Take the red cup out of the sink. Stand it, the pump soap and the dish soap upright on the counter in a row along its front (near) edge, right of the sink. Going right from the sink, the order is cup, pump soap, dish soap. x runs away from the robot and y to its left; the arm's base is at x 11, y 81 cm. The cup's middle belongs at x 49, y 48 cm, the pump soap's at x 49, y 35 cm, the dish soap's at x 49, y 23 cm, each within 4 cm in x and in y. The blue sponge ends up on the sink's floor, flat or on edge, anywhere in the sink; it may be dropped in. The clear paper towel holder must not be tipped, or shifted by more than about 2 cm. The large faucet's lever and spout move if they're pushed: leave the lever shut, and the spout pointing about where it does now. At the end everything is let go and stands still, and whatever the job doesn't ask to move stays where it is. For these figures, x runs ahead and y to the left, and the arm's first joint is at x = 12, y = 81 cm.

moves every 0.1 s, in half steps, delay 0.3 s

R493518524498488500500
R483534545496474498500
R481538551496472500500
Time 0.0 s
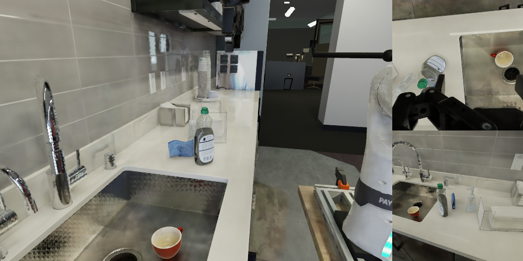C518 R526503426501599513465512407088e627442357

R474546565496468500500
R469550572496462500500
R472540562498466500500
R472540568498464498500
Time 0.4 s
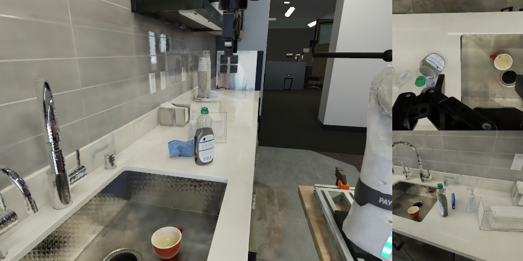C518 R525507431501599511474511404088e625441359

R467538574498460498500
R468528566498466500500
R466532572498464500495
R463536576496462500495
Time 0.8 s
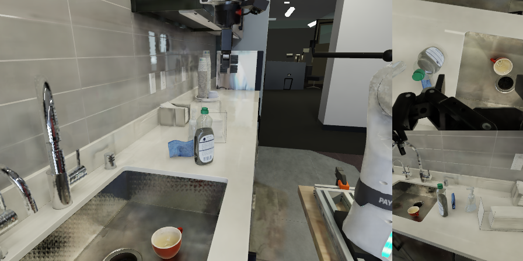C518 R522515439500600509490509401088e619439364

R464530566496466500495
R462534572496464500500
R459538576496462502500
R462532566496468502500
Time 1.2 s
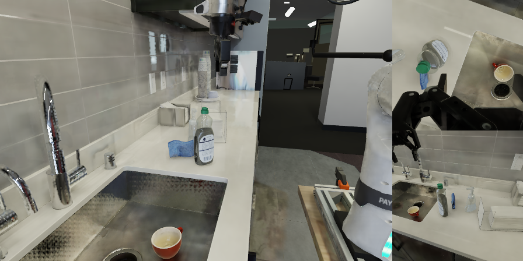C518 R520521448500600507508507401083e612438369

R462536572496466502500
R459538578496462500500
R462530570498466500500
R461534576498466500500
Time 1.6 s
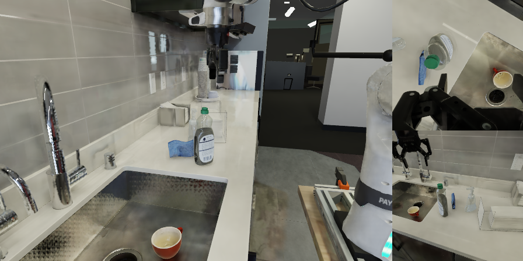C518 R517528457500600505524505403083e603438374

R459534574498466500500
R462532572498466502500
R468534562498470502500
R473534550498476502500
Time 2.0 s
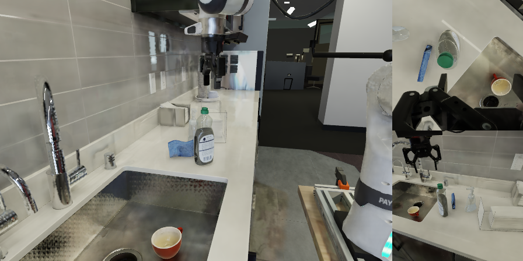C518 R514534465500600502540502408083e593439378

R479530541500480502500
R484524535500484502500
R486518529500488502500
R486512527500490504500
